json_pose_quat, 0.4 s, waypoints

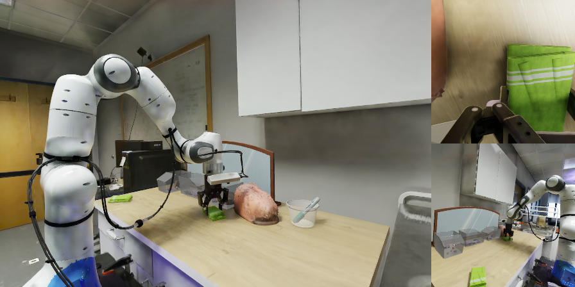R 508 -70 18, -1 0 -100, -94 34 1, 64. Camera -133 -703 352, 72 69 -4, 69 -72 -3
{"arm": {"position": [0.508, -0.070, 0.018], "rotation": [0.001, 0.576, -0.818, -0.003], "gripper": 0.064}}

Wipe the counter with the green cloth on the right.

{"arm": {"position": [0.431, -0.042, 0.019], "rotation": [-0.003, 0.578, -0.816, 0.006], "gripper": 0.054}}
